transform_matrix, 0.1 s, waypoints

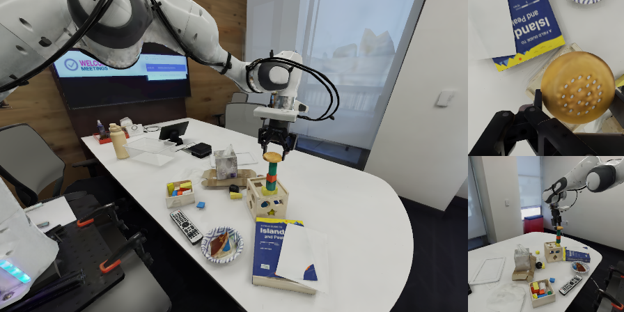R 675 -260 298, -18 -1 -98, -12 99 1, 70. Camera 114 -529 591, 70 57 -43, 63 -77 -1
matrix: -0.977 -0.116 -0.180 0.675 -0.115 0.993 -0.013 -0.260 0.180 0.008 -0.984 0.298; gripper: 0.070

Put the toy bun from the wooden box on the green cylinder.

matrix: -0.979 -0.117 -0.170 0.682 -0.115 0.993 -0.020 -0.261 0.171 0.000 -0.985 0.295; gripper: 0.030
